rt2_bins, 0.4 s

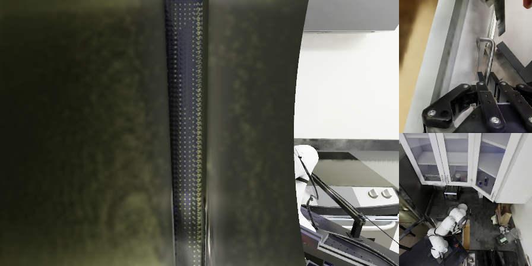R 287 -22 -128, -4 -59 -81, -80 50 -33, 14. Camera -346 808 785, 69 -64 -34, -68 -74 0

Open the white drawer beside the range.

0 142 116 126 118 112 125 179
